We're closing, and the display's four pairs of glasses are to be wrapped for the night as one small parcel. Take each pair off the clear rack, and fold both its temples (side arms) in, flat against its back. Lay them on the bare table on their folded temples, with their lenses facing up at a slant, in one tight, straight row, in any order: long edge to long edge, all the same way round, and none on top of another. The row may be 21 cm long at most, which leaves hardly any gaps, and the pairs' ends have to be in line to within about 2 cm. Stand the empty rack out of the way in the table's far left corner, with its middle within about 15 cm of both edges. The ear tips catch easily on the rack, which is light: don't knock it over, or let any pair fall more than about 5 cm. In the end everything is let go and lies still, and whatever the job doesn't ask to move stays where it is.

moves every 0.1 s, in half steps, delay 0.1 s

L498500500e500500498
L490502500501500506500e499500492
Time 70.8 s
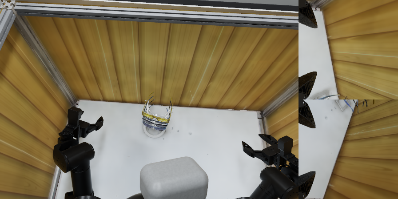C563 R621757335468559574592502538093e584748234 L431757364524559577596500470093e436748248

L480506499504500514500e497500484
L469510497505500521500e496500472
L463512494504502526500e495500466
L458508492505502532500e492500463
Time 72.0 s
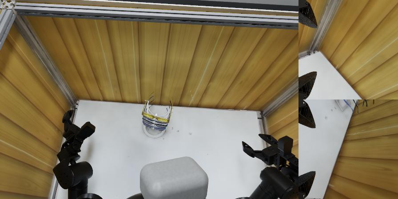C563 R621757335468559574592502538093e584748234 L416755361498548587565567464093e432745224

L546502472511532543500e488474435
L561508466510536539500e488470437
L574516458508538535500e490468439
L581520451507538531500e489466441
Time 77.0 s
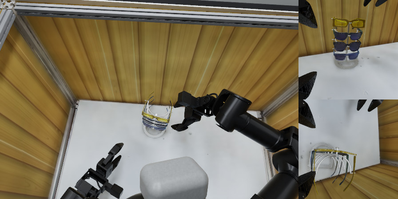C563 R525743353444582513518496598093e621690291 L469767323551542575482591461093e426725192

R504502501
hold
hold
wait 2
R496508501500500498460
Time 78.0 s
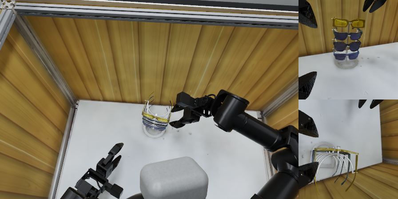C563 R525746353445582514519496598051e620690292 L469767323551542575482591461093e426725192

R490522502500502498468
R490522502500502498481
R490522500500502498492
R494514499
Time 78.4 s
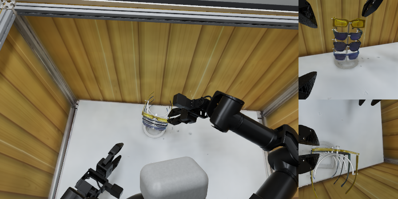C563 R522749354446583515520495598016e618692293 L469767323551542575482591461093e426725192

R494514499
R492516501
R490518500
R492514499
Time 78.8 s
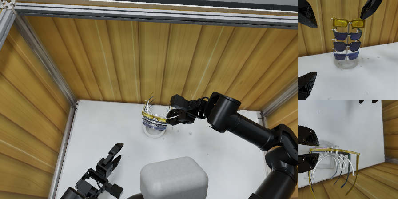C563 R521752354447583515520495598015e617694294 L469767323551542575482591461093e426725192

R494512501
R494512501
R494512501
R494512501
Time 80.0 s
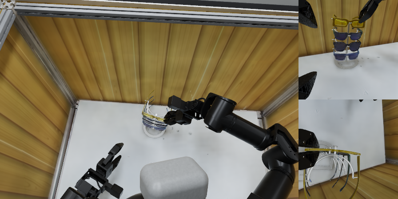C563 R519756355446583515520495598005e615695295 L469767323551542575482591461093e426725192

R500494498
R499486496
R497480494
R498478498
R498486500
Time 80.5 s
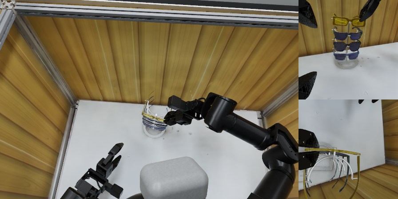C563 R518754354447583514520496598005e615695295 L469767323551542575482591461093e426725192

R500492502
R500496502
R500496502
R500496502
R500496502
hold
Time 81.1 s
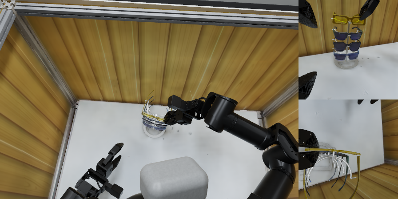C563 R518753354446583515520496598005e615695295 L469767323551542575482591461093e426725192

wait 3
R496492490500502502495
R495486481503506506495
R492484475503506508495
R494486473501506506495
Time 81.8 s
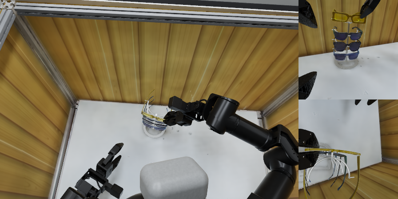C563 R518750352445582517522494597005e616695294 L469767323551542575482591461093e426725192

R496492485
R491496483500502502495
R488500478500504502495
R483498470
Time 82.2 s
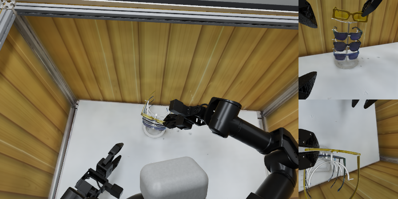C563 R517749348444580520526494596005e617697292 L469767323551542575482591461093e426725192

R481498471500502502495
R481498471501504504495
R481498471e502502498
R486498474498502502495e502494502
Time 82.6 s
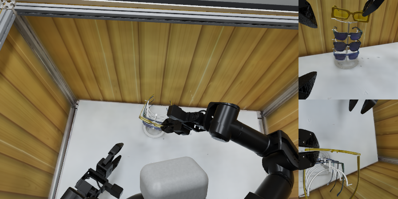C563 R514748343443579522529494596005e617700291 L469767323551542575482591461093e426725192

R488502478
R486504476498502500495
R481504471496502501495
R481504473e495496507
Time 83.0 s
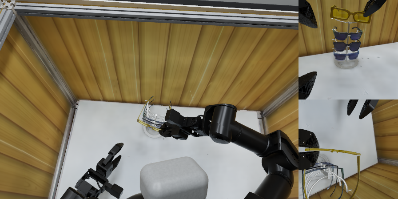C563 R512748338444580522531495595005e616700292 L469767323551542575482591461093e426725192

R479504473498502500495e499490506
R486506474498504500495
R483504472
R481504471496500501495
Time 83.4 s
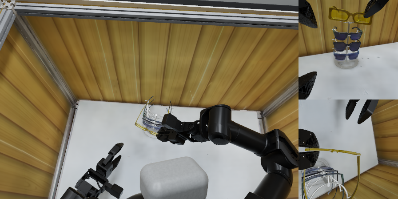C563 R509749333444580523533496594005e615700293 L469767323551542575482591461093e426725192

R479506473494500501495e493492509
R480510475492500501495e495490509
R484514478492500501495
R482512478492500501495
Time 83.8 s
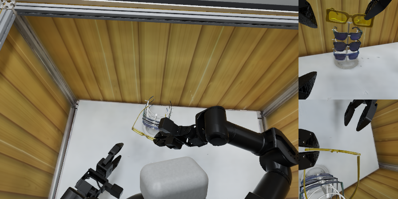C563 R505750328443580520533500594005e614700294 L469767323551542575482591461093e426725192

R480512475492500501495
R485510482
R486514486490498504495
R482520489485498504495e495498505
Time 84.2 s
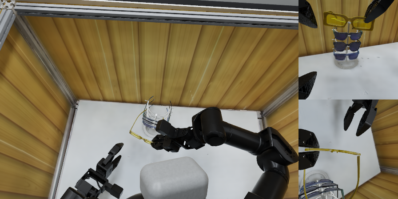C563 R502751324443580516533504594005e612701295 L469767323551542575482591461093e426725192

R482524487483498505495e491498507
R482524487484496503495
R484520488486498502495
R485522492486498502495
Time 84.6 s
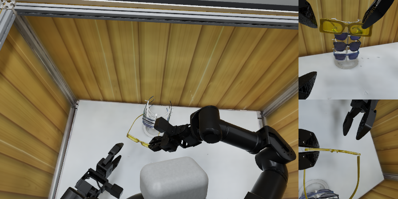C563 R499755322440580507531515594005e611701296 L469767323551542575482591461093e426725192

R487526494486500502495
R485526496486500502495
R487522496486500504495
R488520498488500504495
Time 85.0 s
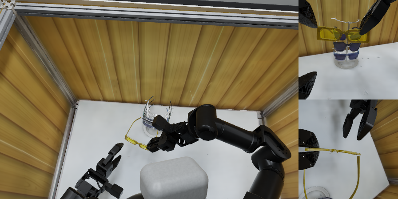C563 R497759321439579499530524592005e608703297 L469767323551542575483591461093e426725192

R489520498490500502495
R489518496490500502495
R491514497492500501495
R494514499492500501495
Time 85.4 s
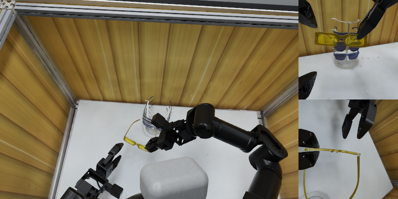C563 R495762321438578494530530591005e607705297 L469767323551542575483591461093e426725192

R492512499492500501495
R494514499494500501495
R493512497494500501495
R493512497494500501495
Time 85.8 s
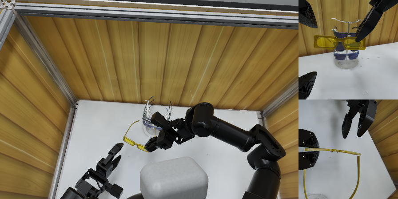C563 R495764322437577491529534589005e605705298 L469767323551542575483591461093e426725192

R492510499494500501495
R494512499494500501495
R494512499494500501495
R494512499494500501495
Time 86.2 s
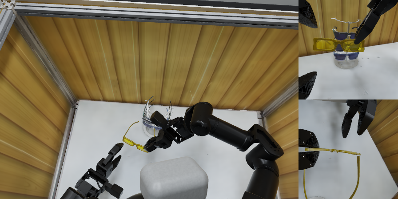C563 R494766322437577488529537588005e604706298 L469767323551542575483591461093e426725192

R493510497494500501495
R493510497494500501495
R493512497494500501495
R494512499494500501495
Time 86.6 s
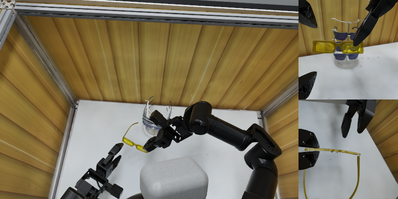C563 R493767322437576486529541587005e603706299 L469767323551542575483591461093e426725192

R494508499
R496506499
R495504497
R497502496
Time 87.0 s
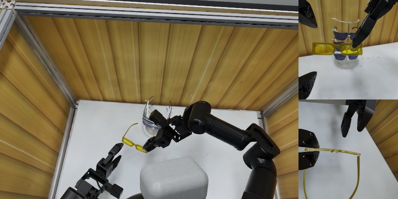C563 R493768322436576484529542586005e602707299 L469767323551542575483591461093e426725192

R497502496
R498502498
R498502498
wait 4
L508506511500500500460
L516510522500500500460
L513506520500500500460
L511504518500500500474e482506517
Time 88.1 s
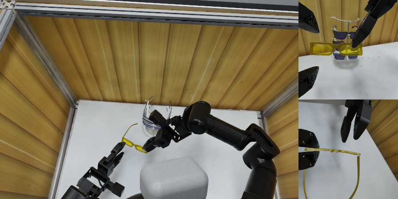C563 R492768322436575484529543586005e602707299 L471768325551542575482590461066e426727194

L511508517500500500490e478504518
L514508514
L512506512
L508504513
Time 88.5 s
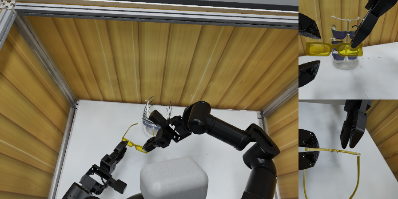C563 R492768322436575484529543586005e602707299 L473770328551542575483590461048e424728197

L506504513
L506504513
L506504513e490504512
L505502507500500500476e489500508
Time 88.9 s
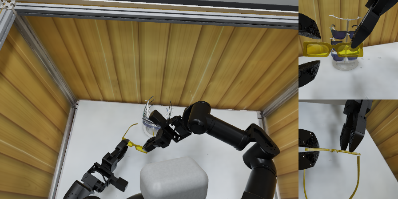C563 R492768322436575484529543586005e602707299 L474770330551542575483590461048e424730199

L505500503500500500476
L502498502500500500481
L500500502500500500491
L500500502500500500491
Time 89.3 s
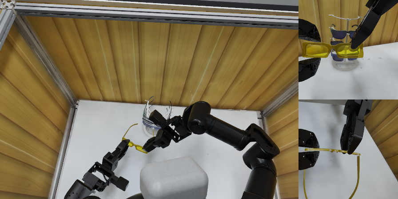C563 R492769322437576484529543586005e602707299 L475771330551542575483590461034e423730200

L500498502500500500491
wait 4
R500500498500500502514
R500500498500500502507
R500500498500500500505
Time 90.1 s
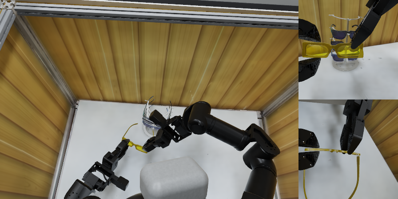C563 R492768322436575484529543586009e602707299 L475771331551542575483590461034e423730200

hold
hold
hold
R509494505 L493508497
R515488508 L489516498
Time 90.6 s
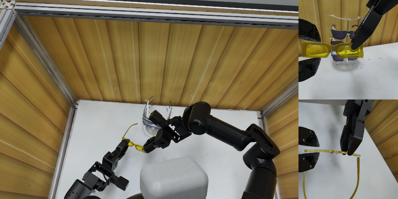C563 R492768322436575484529543586012e602707299 L475771331551542575483590461034e423730200

R522490511500496488500 L481516497
R524498512500494478500 L479510497
R519502519502492473494 L479502497
R523512519503490469494 L481500495
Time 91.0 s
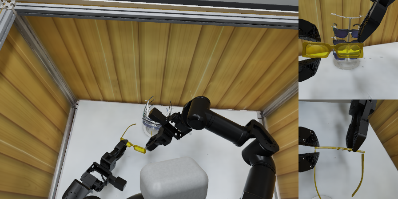C563 R497767324445581482531540587011e599702302 L472772331551542575483591461034e422730200

R514508512502492477500e465448534 L487500496
R509512507501494484495e472448529 L492494499
R518522511501494480500 L494486501
R503522506500496486500 L502484498
